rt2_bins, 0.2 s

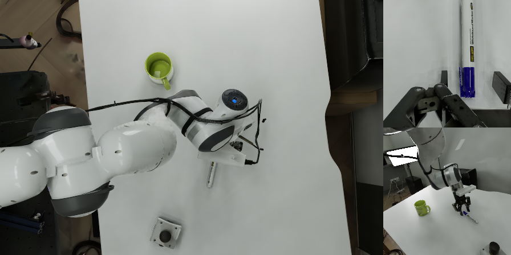R 633 26 18, -14 -38 -91, -95 31 2, 59. Camera 572 21 1421, -1 7 -100, 100 -10 -1

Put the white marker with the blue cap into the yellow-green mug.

0 128 128 128 128 128 128 83
